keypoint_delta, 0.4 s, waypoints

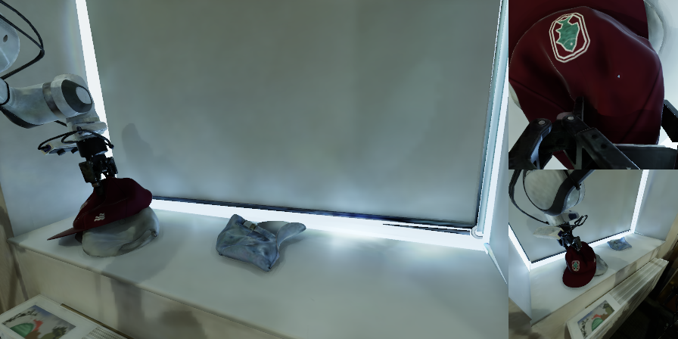R -464 215 810, 20 98 -7, 0 8 100, 73. Camera 338, -1 21 98, 100 6 0

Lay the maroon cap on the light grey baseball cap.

R501500500498499485498501515
